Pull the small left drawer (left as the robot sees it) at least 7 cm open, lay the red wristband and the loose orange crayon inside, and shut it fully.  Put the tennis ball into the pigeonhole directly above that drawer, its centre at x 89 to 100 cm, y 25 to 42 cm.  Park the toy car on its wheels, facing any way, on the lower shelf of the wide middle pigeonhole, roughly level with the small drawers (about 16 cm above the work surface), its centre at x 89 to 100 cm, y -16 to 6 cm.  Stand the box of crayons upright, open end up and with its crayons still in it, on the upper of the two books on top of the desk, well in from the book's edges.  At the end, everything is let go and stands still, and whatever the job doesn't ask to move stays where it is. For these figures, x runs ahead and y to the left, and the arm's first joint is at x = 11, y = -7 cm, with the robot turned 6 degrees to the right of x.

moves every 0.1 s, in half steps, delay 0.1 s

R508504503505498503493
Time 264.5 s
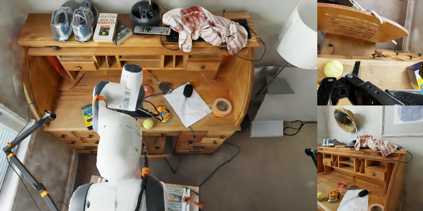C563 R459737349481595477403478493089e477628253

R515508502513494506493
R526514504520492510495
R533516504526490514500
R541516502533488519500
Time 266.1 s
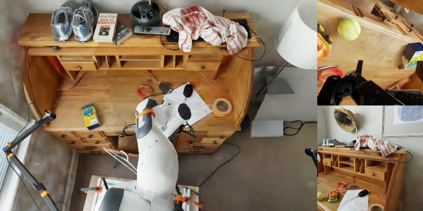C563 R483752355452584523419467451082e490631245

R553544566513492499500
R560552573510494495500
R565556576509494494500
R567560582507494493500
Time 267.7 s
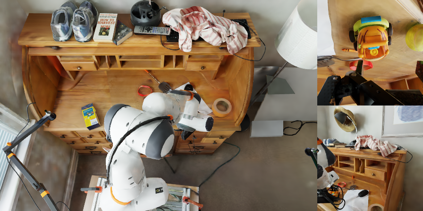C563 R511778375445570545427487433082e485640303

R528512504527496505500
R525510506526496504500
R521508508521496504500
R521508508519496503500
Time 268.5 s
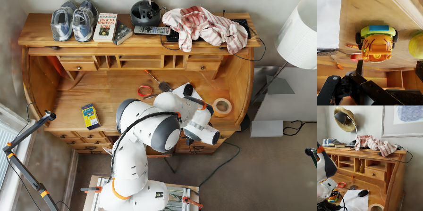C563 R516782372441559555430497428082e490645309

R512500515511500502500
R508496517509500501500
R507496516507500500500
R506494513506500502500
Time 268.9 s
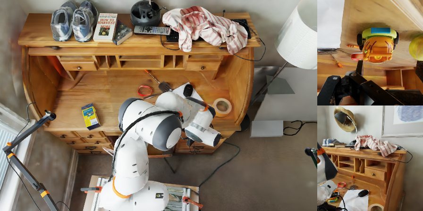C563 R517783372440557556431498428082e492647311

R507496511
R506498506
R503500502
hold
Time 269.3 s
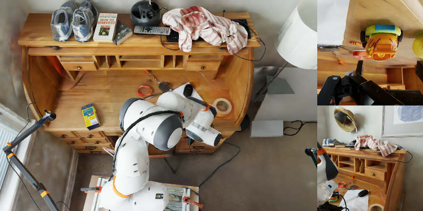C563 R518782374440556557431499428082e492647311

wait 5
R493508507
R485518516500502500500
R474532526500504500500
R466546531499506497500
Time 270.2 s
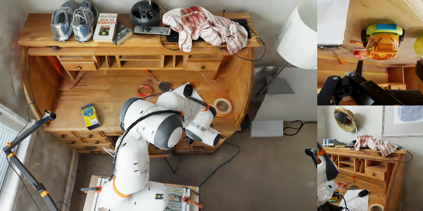C563 R516783375440555558430499429082e492648312

R465554533498504496500
R465556533496504495500
R472552530494502494500
R476546527494500494500
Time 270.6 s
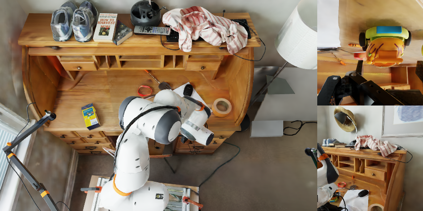C563 R510788381441553561428499431082e491651316

R483538523494500494500
R488532519495500492500
R495524511497500493500
R500516504497500493500
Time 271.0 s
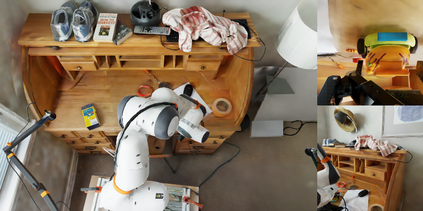C563 R507793384441553561428499431082e490654320

R503512499496500495500e484504507
R506508499496500495500e485502505
R504508498496500495500
R504506498496500495500
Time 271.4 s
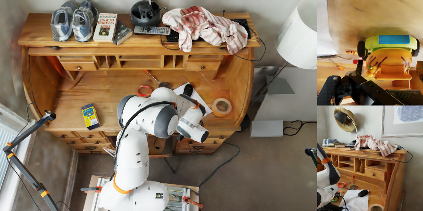C563 R507794385441553561428499431082e489655321

R504506498496500495460
R504504498496500495460
R503504499497500498460
R501502498498502499460
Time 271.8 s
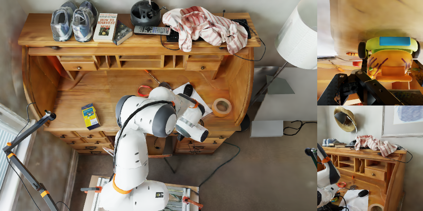C563 R507794385442555560428500430066e488655321

R501500498499502502460
R502500497499502502460
R502500497499502502460
hold
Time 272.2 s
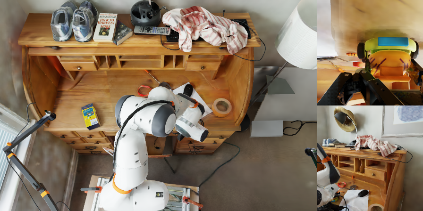C563 R507794385442556560428500430061e487655321

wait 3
R498488503
R494476510500504500490
R483460527500510500490
R473442542502516501490
R455420564503524502490
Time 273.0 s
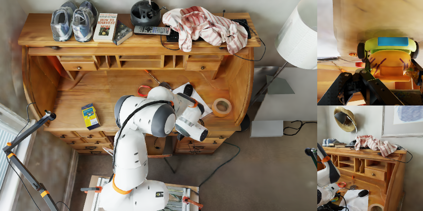C563 R507794387444556561426499433061e486654320

R441402579504530505490
R430390588504540505490
R426382595507544504490
R423374593505548503490
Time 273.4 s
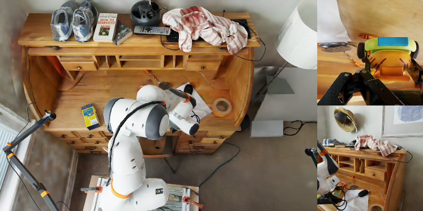C563 R502785400456557570415499447061e480648315

R424370587505548503490
R427370579503548502490
R431368580504546500490
R440380573504540500490
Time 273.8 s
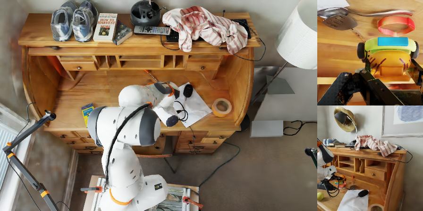C563 R492771413476556579404499472061e473641306

R445394569503532499490
R463422552502520497490e471492482
R480446539502510497490e472498492
R492462528503506495490
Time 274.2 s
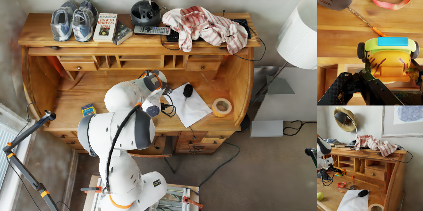C563 R483758422490556582401498489061e469639301

R498472525502504497490
R499478528502504497490
R500480526
R500484523e477508507
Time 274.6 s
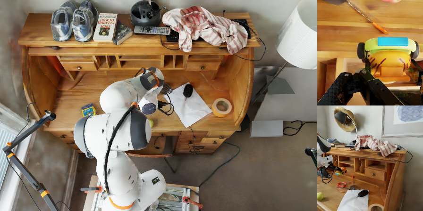C563 R482755424492556582400498492061e466639300

R500486519e478506505
R498488518
R497488517
R499488516
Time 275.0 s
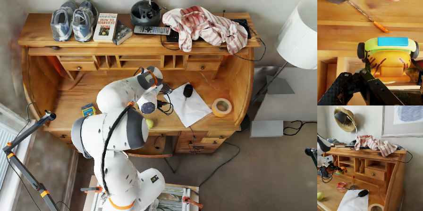C563 R482755424493556582400498493061e464639300

R501488513
R500492507
R498496503
hold
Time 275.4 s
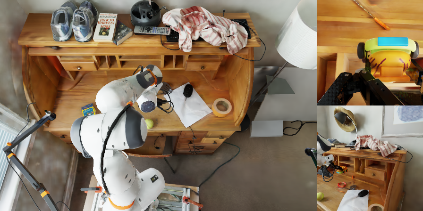C563 R482753426493555583400499493061e464639301

hold
hold
hold
hold
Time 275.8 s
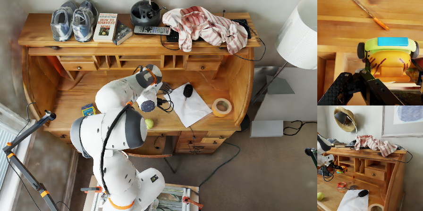C563 R482753426493556583400500492061e463639301

hold
R501500517
R501500536
R500502557
R499506570
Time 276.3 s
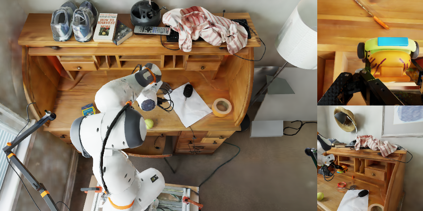C563 R482752428493555583400499492061e463640302

R498510579
R497514583e467550560
R500514583e472552560
R499514580
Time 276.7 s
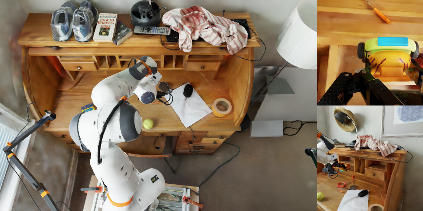C563 R480752438492555583400499491061e459645308

R501514577
R503512570
R505510553
R506510544
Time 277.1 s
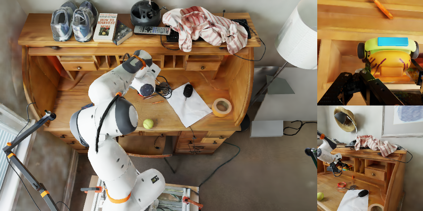C563 R479753448492556583400500491061e456651314

R504510538
R504508535
R504506528
R505508527
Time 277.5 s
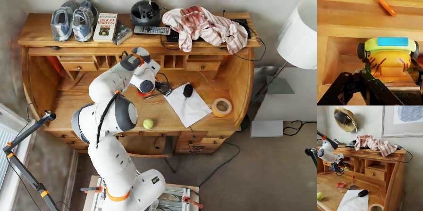C563 R479753453493556583400500491061e455654317

R504510524
R504510524
R503510521
R504512519
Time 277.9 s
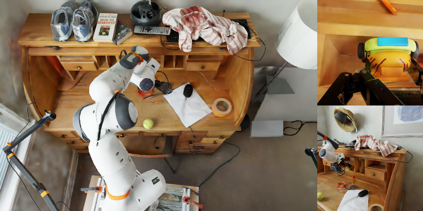C563 R479754456493556583400500491061e455656319

R503512518
R503510514
R504508509
R505506508
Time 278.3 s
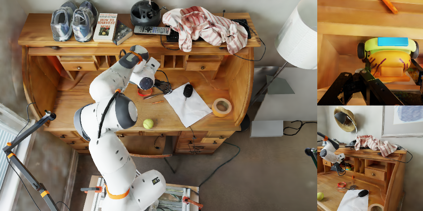C563 R479754458493556583400500492061e454658320

R504504505
R505504503
R505504503
R505504503499502502517
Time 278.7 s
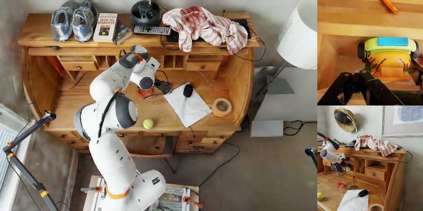C563 R479755458493556583400500492061e455658321

R504504500500500500517
R503504499500500500517
R503502499500500500511
hold
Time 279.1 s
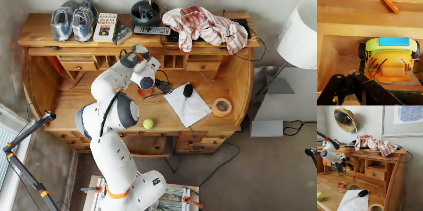C563 R480755459494556583400499493077e456658321

R497502498
R496502500
hold
hold
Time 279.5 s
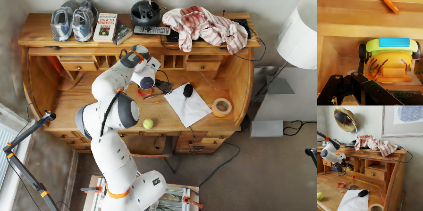C563 R480755459493556583400499493078e456658321

hold
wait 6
R502498485
R502494471
R504492453
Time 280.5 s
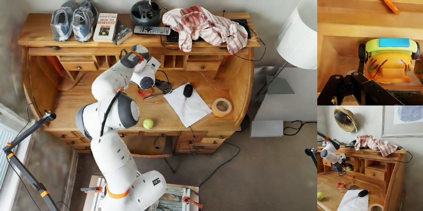C563 R480755459493556583400500492078e456658321

R505486435
R507482417496500507500
R507476405493500512500
R510478398487498518511
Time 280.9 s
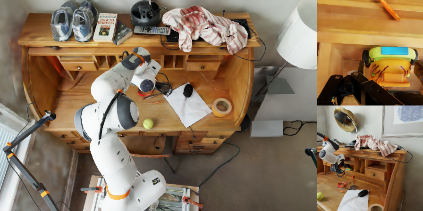C563 R482756453495558582400501493078e456656319

R512482391483498523511
R506490386479498527509
R501496382475498529500
R490500378472498530500
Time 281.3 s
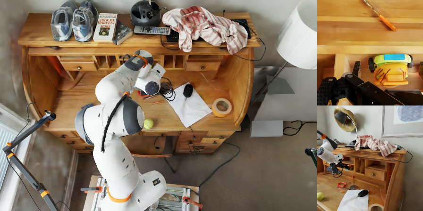C563 R485756441491564576400495493089e461648313

R480500374470498529500
R474498394478498524500
R466496393480498521500
R462496388481496519500
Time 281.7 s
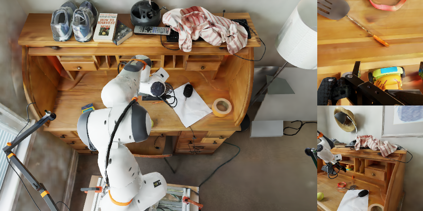C563 R485757429485573567401485494089e467642306

R460498387480496516500
R457496381480496516500
R455494377482498514500
R451494372483498513500
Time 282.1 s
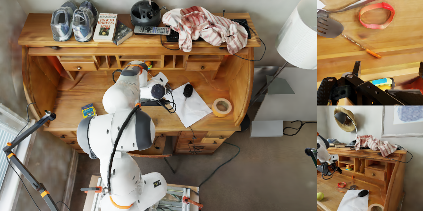C563 R482758417480578560402481493089e470637298

R461492397486500510500
R459492396486498510500
R459494392485498509500
R459496382482498510500
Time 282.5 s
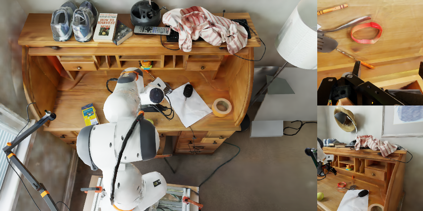C563 R477758405477581554403478492089e472633290

R465496402486500508500
R462494398485500509500
R461496393485500509500
R457498381483500508500
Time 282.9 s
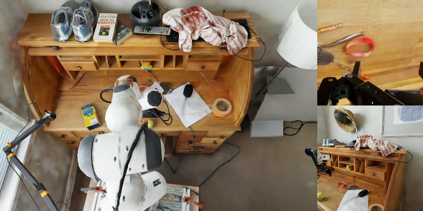C563 R473759395475584548403476492089e476631282

R466498400487502509500
R465498398487502509500
R467498392485502509500
R468502385483500508500
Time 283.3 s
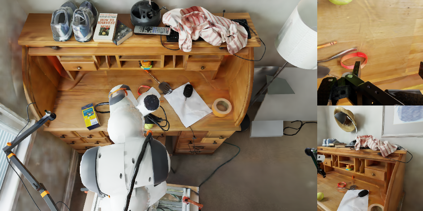C563 R469759384473587542404474493089e479629274

R472506379480504506500
R476512376477508507500
R492522389475514503500
R505530402474520500500
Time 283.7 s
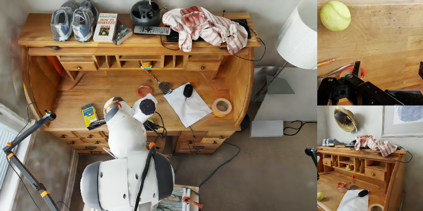C563 R465760371474590535404474496089e481628265

R529540428474528493500
R544550449474532488500
R556556471474536486500
R559560485475536484500
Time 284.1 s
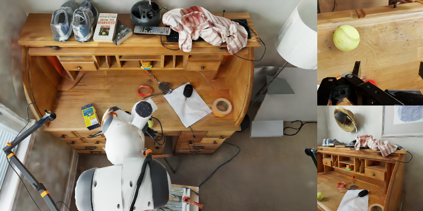C563 R469764365482594529403479509089e478628263

R552558493478532486500
R545552500481528488500
R538546503485524490500
R532540501488522493500
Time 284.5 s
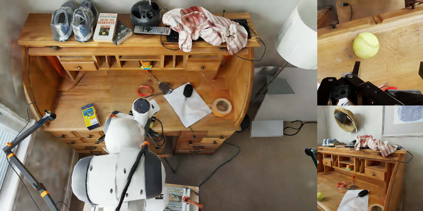C563 R477770364494597522403488523089e476628269

R528534501489520495500
R523530498490518496500
R520526498490516496500
R518526495490514496500
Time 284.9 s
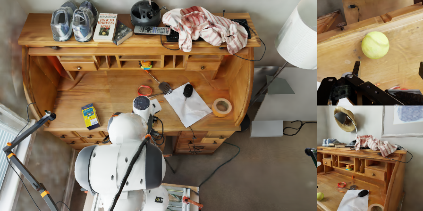C563 R480773366498598519405493530089e476629275

R518526495490514496500
R517524492490514496500
R514522490492512497500
R509518489494510498500
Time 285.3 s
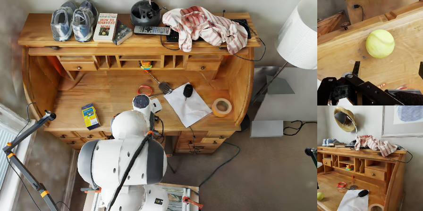C563 R482775367501598518406495534089e477630278

R506514487493508500500
R504512486494506501500
R504510486494506501500
R503512483494506501500
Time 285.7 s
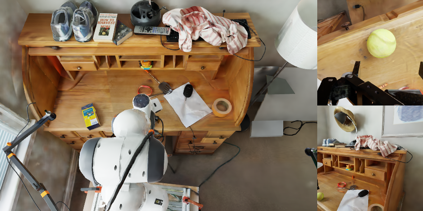C563 R483775368502598517406496535089e477630279

R502510485496506500500
R501508487496504500500
R500504488
R501500491
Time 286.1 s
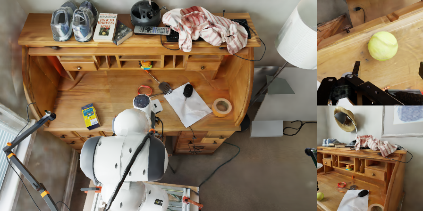C563 R483777367502599516407496538089e477630280

R502498494
R502498497
R501496498
hold
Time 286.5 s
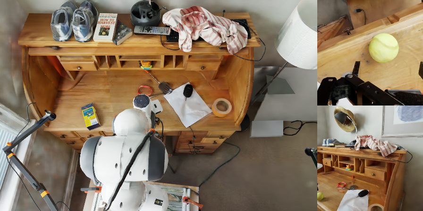C563 R483777366502599515408496538089e477630280

hold
hold
hold
hold
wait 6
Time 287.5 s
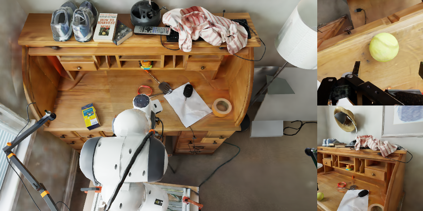C563 R483777366503599515407497538089e477630279

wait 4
R499514502
R499526502
R498546506
R498562511
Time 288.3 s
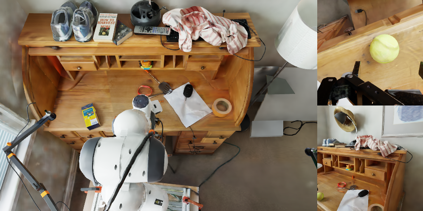C563 R483777365503599514407498537089e478630280

R499576516
R500586519
R501584524
R501580529
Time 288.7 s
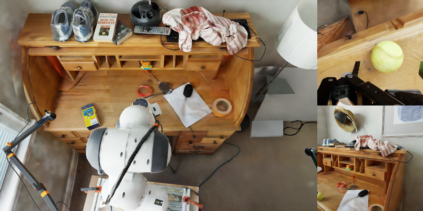C563 R483785364504599514407499537089e480632287

R497572531
R497566531
R498556529
R499550528
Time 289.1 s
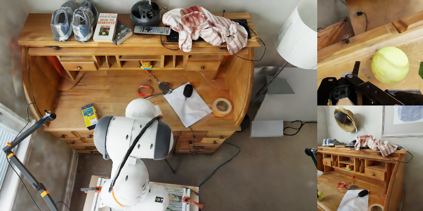C563 R483792365503599514407498538089e482636296

R501538524
R502528523
R502522520
R503518518
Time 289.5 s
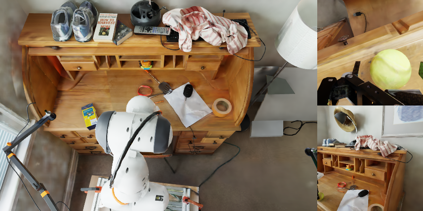C563 R483796366503599513407497538089e482638300

R503516518502500501460
R503516518502500501460
R502516515502500501460
R503514511502500501460
